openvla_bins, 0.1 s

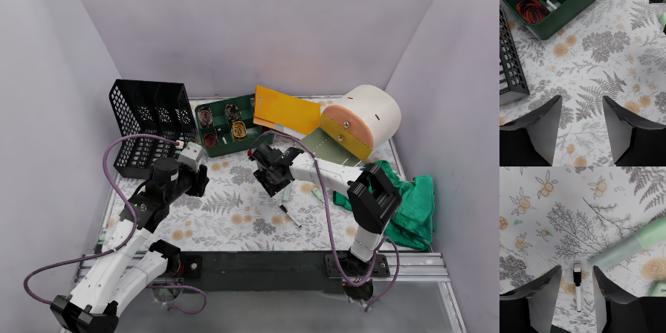R 86 83 982, -15 26 95, 78 -56 28, 35. L -153 29 854, 39 -42 82, 90 37 -25, 45. Camera 955, -2 -52 -86

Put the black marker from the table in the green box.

131 134 132 126 130 127 99 128 128 128 128 128 128 130
